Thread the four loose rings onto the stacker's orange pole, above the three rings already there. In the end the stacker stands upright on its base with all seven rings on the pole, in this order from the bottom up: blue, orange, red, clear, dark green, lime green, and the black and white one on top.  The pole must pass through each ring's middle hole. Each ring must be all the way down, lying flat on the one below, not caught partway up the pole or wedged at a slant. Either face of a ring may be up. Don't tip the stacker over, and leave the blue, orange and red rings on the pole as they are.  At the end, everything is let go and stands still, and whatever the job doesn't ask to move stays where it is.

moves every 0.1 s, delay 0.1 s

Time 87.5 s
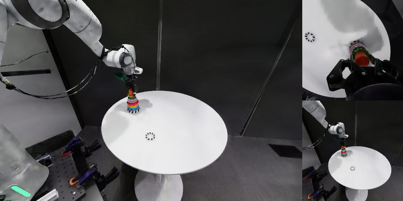C529 R463598446499600499438500578066e415478351

R499509496
R499506496
R499503495
R499501495
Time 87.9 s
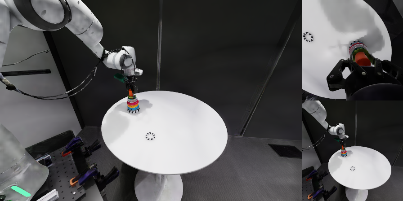C529 R463600446499600499438500578066e415479352

R499500495
R499500495
R500499495
R499498496
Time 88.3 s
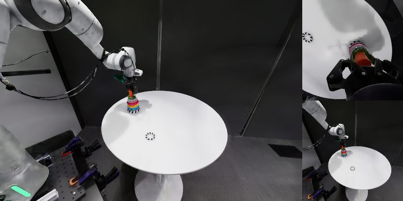C529 R463601446499600500438499579066e415479352

R499497496
R499497497
R499497499
R499498500
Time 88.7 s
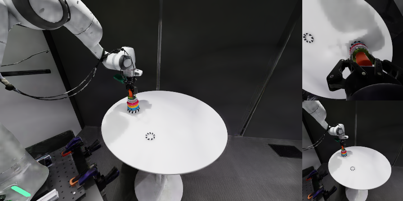C529 R463600445500600500438500579066e415478352

hold
hold
hold
hold
R500501500500500500514
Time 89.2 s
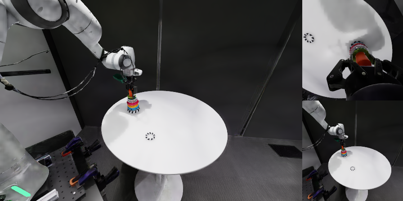C529 R463600445500600500438500579066e414478351

R500501500500500500513
R500501500500500500513
R501500501500500500507
hold
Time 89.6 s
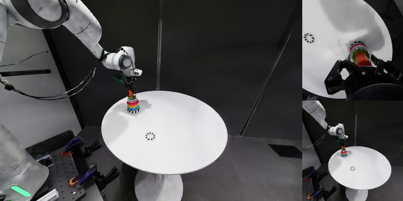C529 R463600444500600500438500579079e414478351

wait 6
R501477501
R501453501
R502434496
R502423489
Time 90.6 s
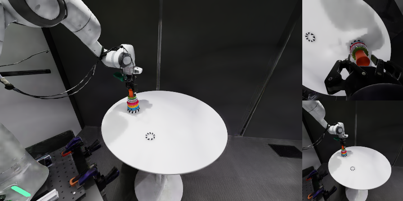C529 R464594445501600501438500579079e413476350

R507442475
R512466463
R516488454499499503500
R510502462499498504500
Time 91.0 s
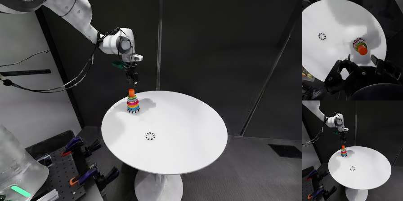C529 R469576439504600500440502580079e409469342

R507512463500497504500
R506517465501497504500
R508520462502497504500
R506515470502497504500
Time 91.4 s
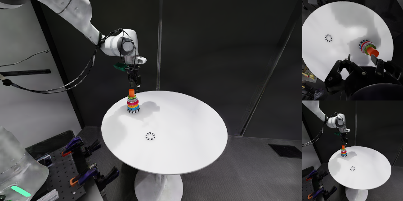C529 R473579430503600498440503580079e410467339

R507517469502497503500
R507520470503497503500
R508524467503498503500
R504519473503498503500
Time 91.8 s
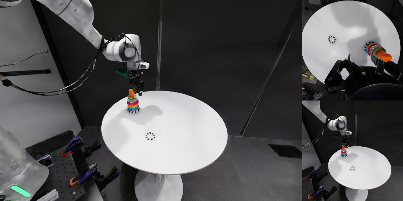C529 R478585420502600498440503580079e411467337

R506520472502498503500
R507522472502497502500
R509526469503497502500
R506521476503498502500
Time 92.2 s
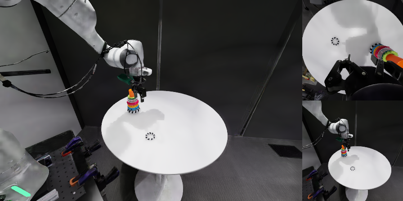C529 R482593411502600498440503580079e413467335

R507523474502498503500
R509525474502498503500
R512529471503498503500
R509525478503498503500
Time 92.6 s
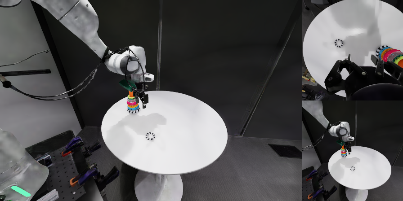C529 R486599402502600498440503580079e414467334

R510527477503498502500
R511529476502497502500
R513532473502497502500
R510526479502498502500
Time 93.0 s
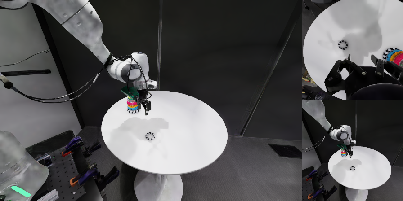C529 R489605395502600498440503580079e417468333

R511527478502498502500
R512529476503498502500
R513530474503498502500
R511526478502498502500
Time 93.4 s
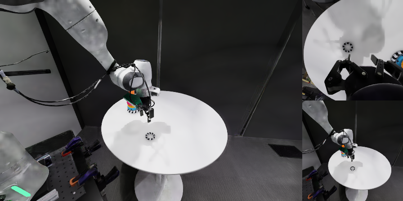C529 R493612387502600498440503580079e421470333

R510524480502498502500
R508521485502498502500
R507519487503498502500
R506518488503498502500
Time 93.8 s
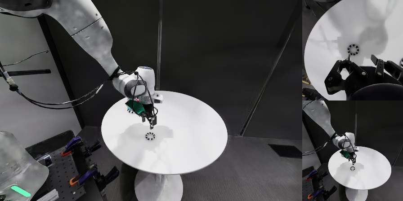C529 R496618380502600498439503580079e425473333

R505516490503498502500
R503514492502498502500
R502512494502498502500
R502511495502498501500
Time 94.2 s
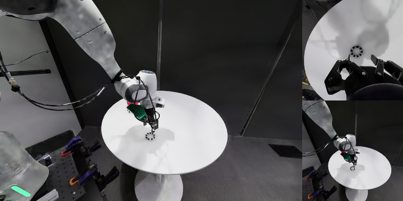C529 R498621376501600498439502579079e428474333

R503511495502499501500
R504511494502499501500
R503510495502498501500
R502508497502498501500
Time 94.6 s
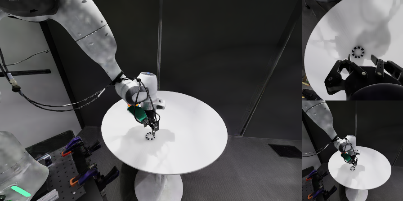C529 R499623375501600498440502580079e428475333

R501507499502498502500
R500506500502498502500
R500505500502498502500
R500505500502498502500
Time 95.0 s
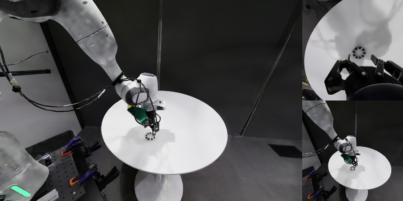C529 R499623374501600498439502579079e429475333

R500505501
R500503502
R500502504
R501500504
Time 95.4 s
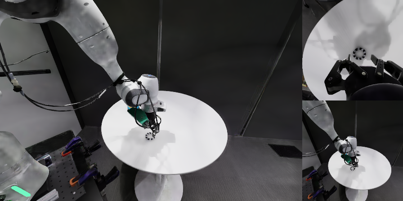C529 R499624373500600499438500579079e430476332

R501500503
R501500502
hold
hold
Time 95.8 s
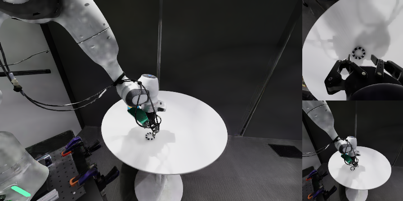C529 R499624374500600500438500578079e430476332

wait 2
R501506499
R501512499
R502515499
R502516499
R502512499
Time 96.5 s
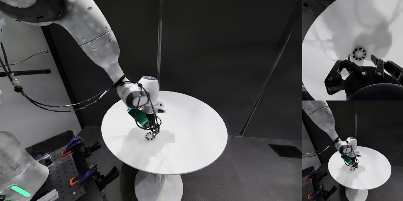C529 R499628374499600500438500579079e432478333

R502510500
R502509500
R502509501
R501509500
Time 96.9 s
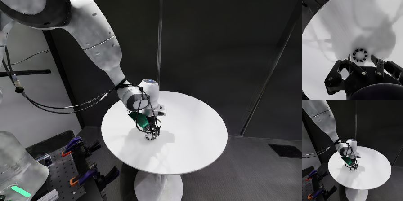C529 R499631374499600500438500579079e433480334

R501508500
R501505500
R501502500
hold
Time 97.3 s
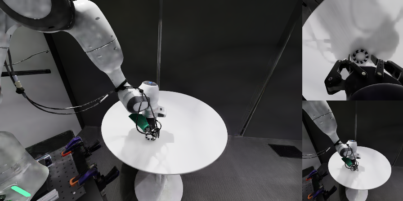C529 R499633374499600500438500579079e434481335

hold
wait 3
R500500500500500499460
R500500500500500499460
R499500499500500500460
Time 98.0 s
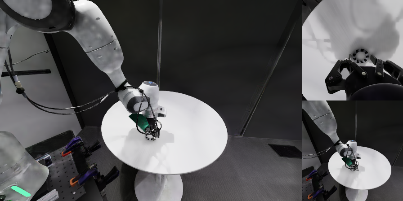C529 R500633374500600500438500578071e434481335

R498500499500500500460
R498501499500500500460
R498501499500500500460
R498501499500500500460
